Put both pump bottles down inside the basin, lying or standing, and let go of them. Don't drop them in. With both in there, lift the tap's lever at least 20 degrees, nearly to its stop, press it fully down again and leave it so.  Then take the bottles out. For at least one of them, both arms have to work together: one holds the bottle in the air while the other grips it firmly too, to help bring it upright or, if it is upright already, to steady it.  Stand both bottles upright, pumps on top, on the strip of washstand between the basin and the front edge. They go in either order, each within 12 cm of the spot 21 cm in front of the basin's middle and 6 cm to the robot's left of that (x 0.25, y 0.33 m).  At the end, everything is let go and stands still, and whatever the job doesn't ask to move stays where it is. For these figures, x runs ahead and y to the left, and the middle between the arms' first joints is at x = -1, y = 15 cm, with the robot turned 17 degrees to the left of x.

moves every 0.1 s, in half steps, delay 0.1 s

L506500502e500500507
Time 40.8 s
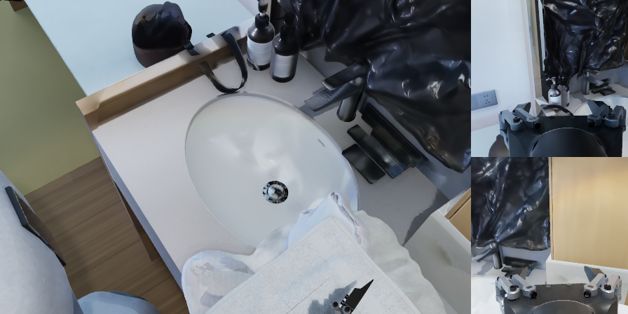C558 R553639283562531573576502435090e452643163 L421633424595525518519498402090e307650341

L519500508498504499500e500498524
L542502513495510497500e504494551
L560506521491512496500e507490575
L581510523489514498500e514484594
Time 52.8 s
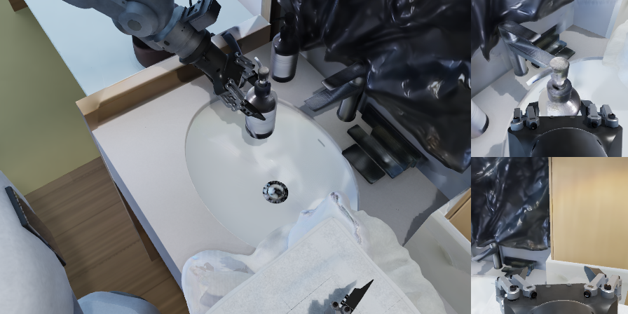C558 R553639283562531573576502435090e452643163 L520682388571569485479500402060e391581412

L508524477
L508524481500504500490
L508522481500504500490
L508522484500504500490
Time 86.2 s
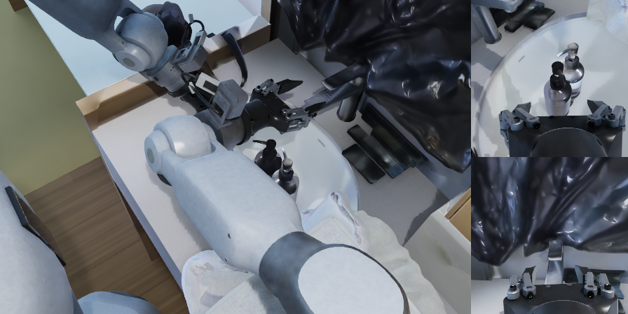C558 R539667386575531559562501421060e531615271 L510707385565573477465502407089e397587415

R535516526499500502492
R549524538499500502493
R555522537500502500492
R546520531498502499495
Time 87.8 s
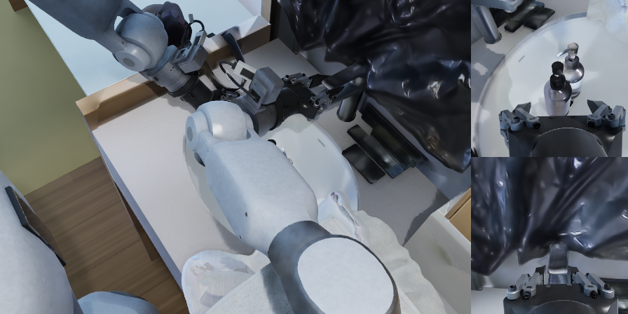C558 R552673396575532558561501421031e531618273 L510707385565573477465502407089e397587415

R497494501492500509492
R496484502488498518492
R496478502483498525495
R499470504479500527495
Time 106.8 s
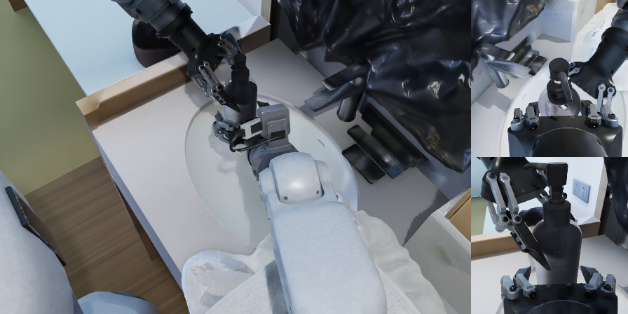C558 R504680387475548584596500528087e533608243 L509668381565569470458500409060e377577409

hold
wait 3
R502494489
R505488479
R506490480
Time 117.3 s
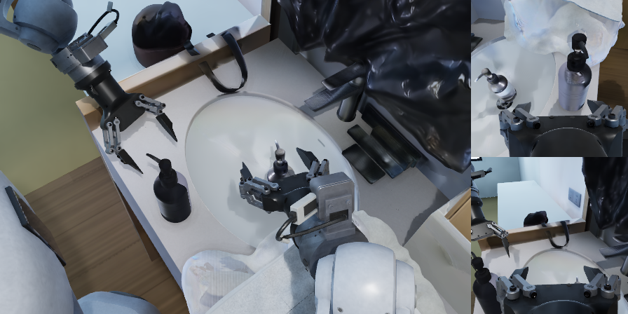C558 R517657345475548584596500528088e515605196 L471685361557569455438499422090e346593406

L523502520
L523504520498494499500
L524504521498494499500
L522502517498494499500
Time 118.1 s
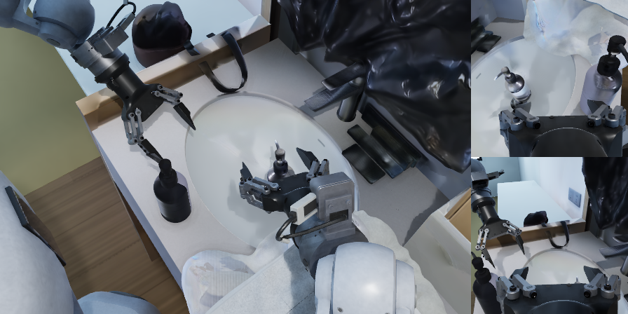C558 R517657345475548584596500528088e515605196 L480686368561567458444499417090e352596410

L523510516
L523510516498496499500
L523510516498494499500
L523510516498494499500
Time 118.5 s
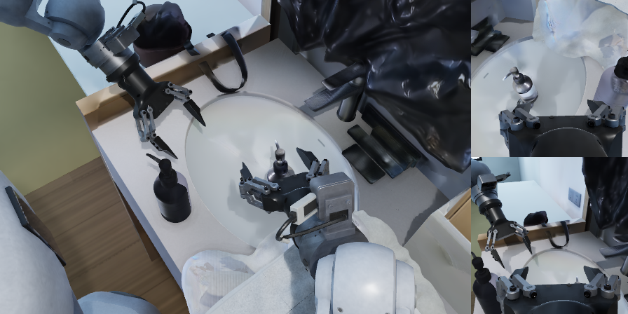C558 R517657345475548584596500528088e515605196 L485688371563566459447499415090e357594411

L515506513
L516510508500496500500
L521514505497496501500
L521518505496496499500
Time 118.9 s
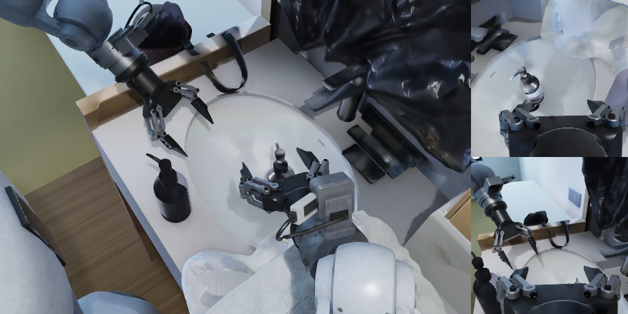C558 R517657345475548584596500528088e515605196 L489689372565565460449498414090e362593413

L522520507
L520520506497496501500
L523518506497496501500
L524518507497496501500
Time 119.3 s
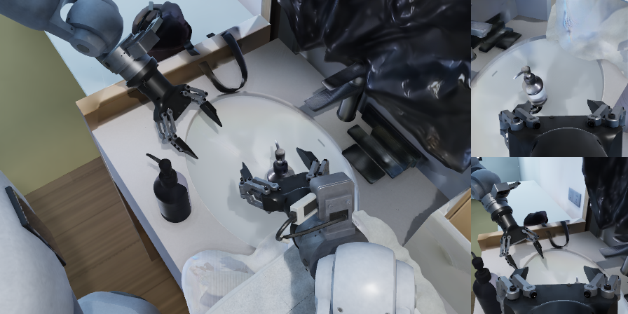C558 R517657345475548584596500528088e515605196 L494693374566564461452496412090e369592415

L518514505498496499500
L516516506498496499500
L518518502496496499500
L521520505
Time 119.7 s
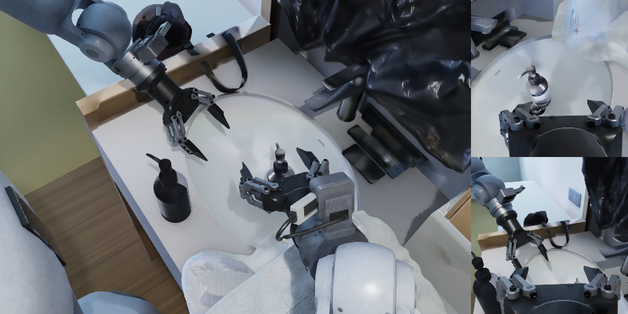C558 R517657345475548584596500528088e515605196 L498696375568563461455494411090e375593416

L523520506497496501500
L523520506497494501500
L522520503496496499500
L521520502496496499500
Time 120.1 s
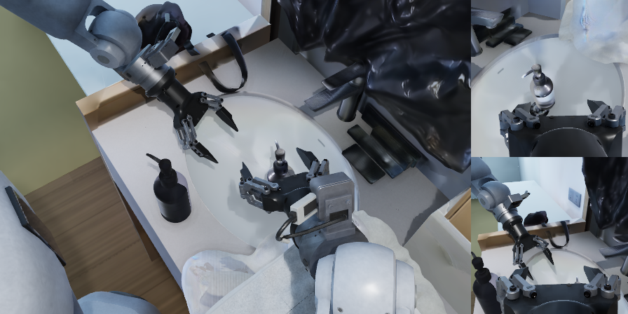C558 R517657345475548584596500528088e515605196 L502700375569562462457492410090e381594417

L518520505
L519518503497498501500
L521516505497496501500
L518516502498496499500
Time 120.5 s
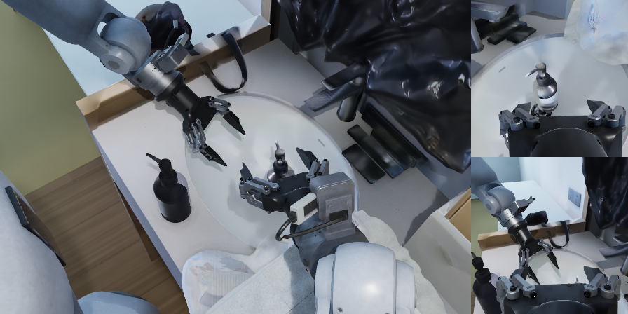C558 R517657345475548584596500528088e515605196 L506704376570561462459490409090e387596418

L515516503
L513514502497498501500
L515512503497496501500
L513510502
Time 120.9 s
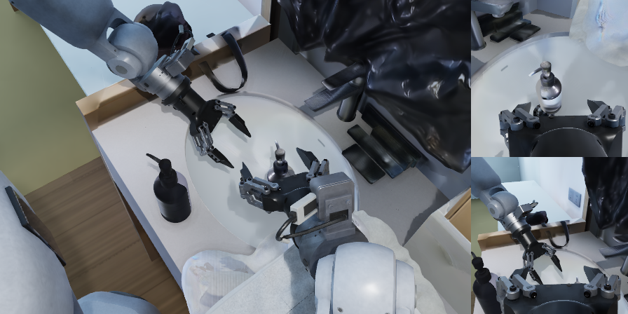C558 R517657345475548584596500528088e515605196 L509706377571560463461489408090e391597419

L511510502498498499500
L511508502
L508510503
L509506501498498499500
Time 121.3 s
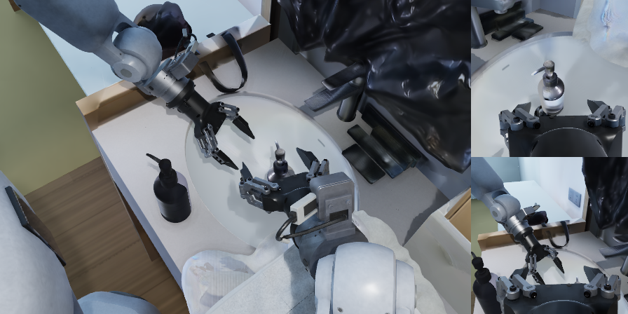C558 R517657345475548584596500528088e515605196 L511708377571560463462489408090e393599419

L509506501
L506506502
L506504502
L506506502497498501500
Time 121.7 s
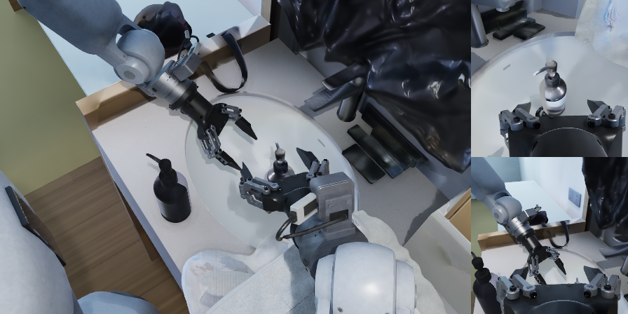C558 R517657345475548584596500528088e515605196 L512709377572559463463488408090e395599419

L507506500
L507506500
L509506501
L509506501498498499500
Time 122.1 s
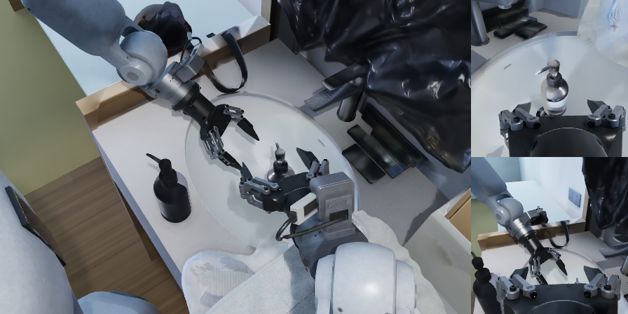C558 R517657345475548584596500528088e515605196 L514710377572559463463487408090e397600419

L507506500
L507506500
L506504502
hold
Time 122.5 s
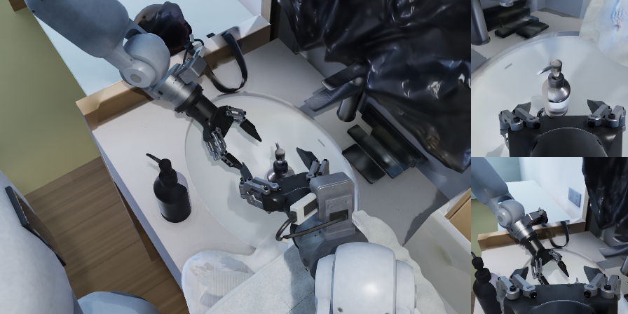C558 R517657345475548584596500528088e515605196 L515711378572558463464487408090e398601419

hold
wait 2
L509506494
L518514491
L516514491501498498500
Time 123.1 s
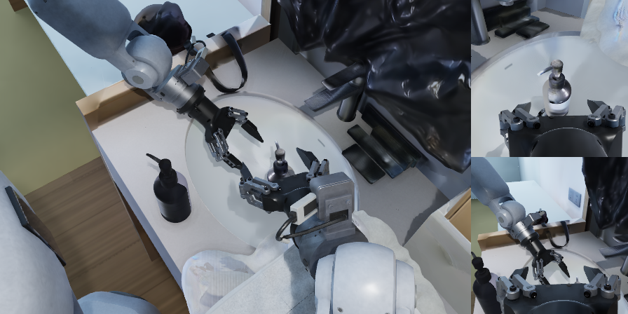C558 R517657345475548584596500528088e515605196 L517713376573558463464486408090e400602419

L516516494
L518518488
L521518490
L520518492499500497500
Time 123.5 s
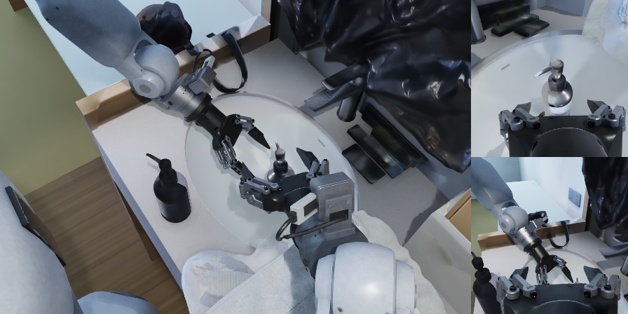C558 R517657345475548584596500528088e515605196 L521716375573558464465487407090e406605419

L520518492
L520520492
L519512493
L517514492
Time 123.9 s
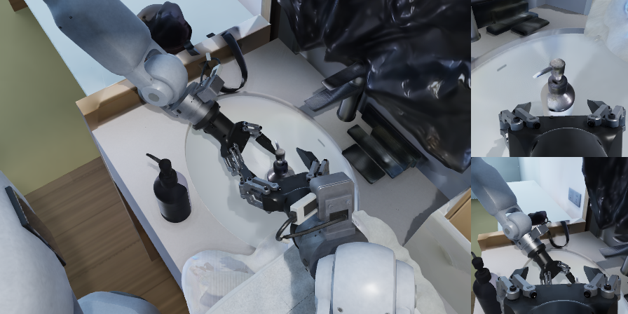C558 R517657345475548584596500528088e515605196 L525719373574557464465487407090e411608418

L520516492501498498500
L521518490
L519518489
L521516490
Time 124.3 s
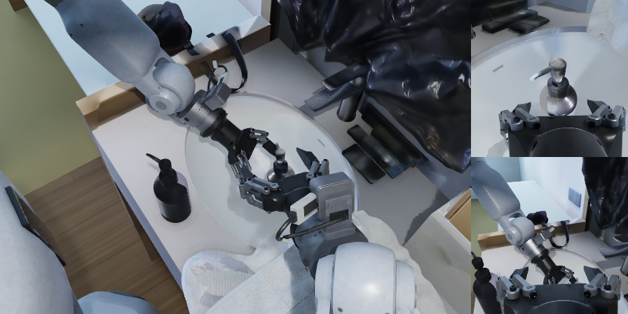C558 R517657345475548584596500528088e515605196 L529722371575557465465488407090e415610417

L513510495
L511508498
L514510497
L511508495501500498460
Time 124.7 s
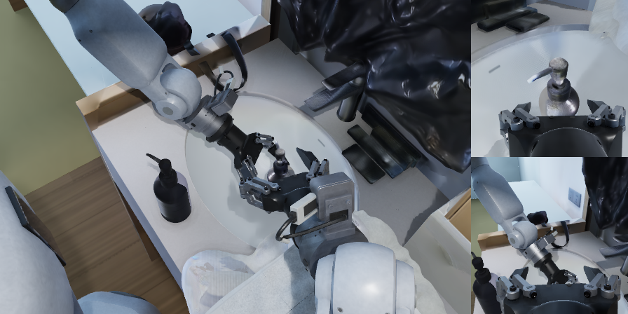C558 R517657345475548584596500528088e515605196 L532725369575557465465488407090e419612416

L507506497501500498460
L503504499500500500460
L500502500500500500460
L500502500500500500460
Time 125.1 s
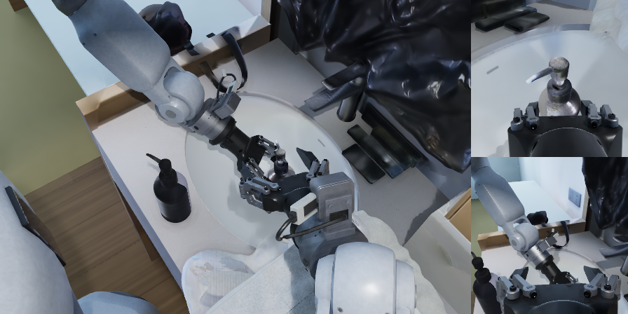C558 R517657345475548584596500528088e515605196 L533725369575556465465488407060e420613416

L500502500500500500460
L500492500502500501490
L500484500505500503490
L500472500505500503490
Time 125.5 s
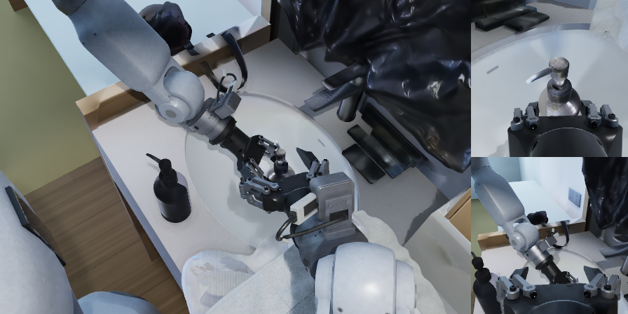C558 R517657345475548584596500528088e515605196 L532725369574558466466489407060e420611415

L501464498505502503490
L500464500505502503490
L500464500506500502490
L500474500
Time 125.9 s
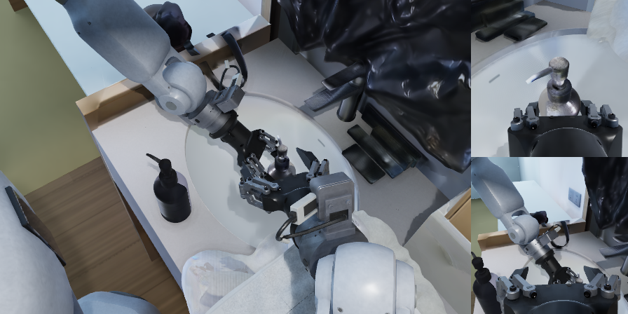C558 R517657345475548584596500528088e515605196 L532719369572562468465492407060e418606415

L496474499502502501490
L489474505503502502490
L489466505
L488468504503502499490
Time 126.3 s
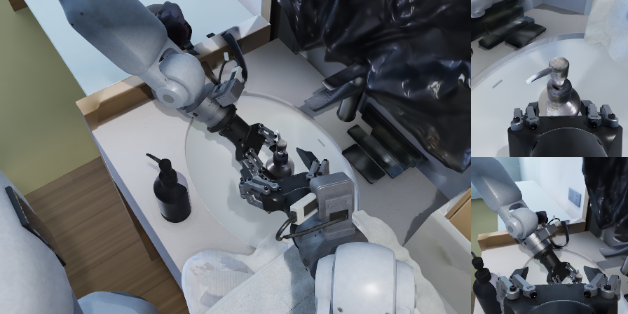C558 R517657345475548584596500528088e515605196 L530714370571563468465493407060e416601415

L488470504503502502490
L488470504503502502490
L493476500
L491478503501502498490
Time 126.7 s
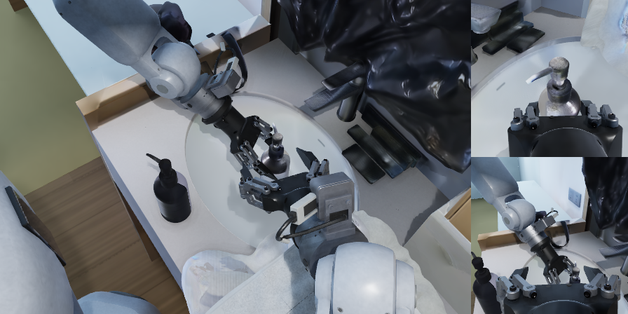C558 R517657345475548584596500528088e515605196 L528710370569565469464494407060e412597415

L485476504503504499490
L484472506
L485472504
L482474505502502501490
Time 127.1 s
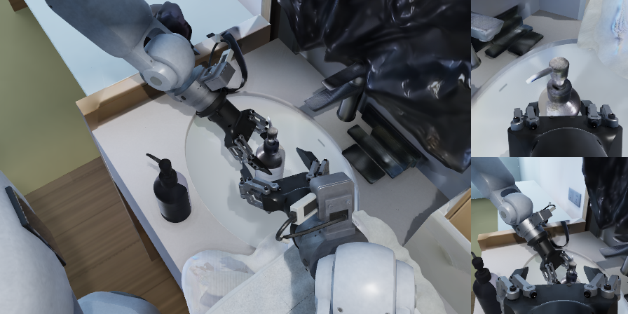C558 R517657345475548584596500528088e515605196 L524705371569565469462495408060e408594415

L482474505
L485470504501504498490
L488476504
L488478507503502499490
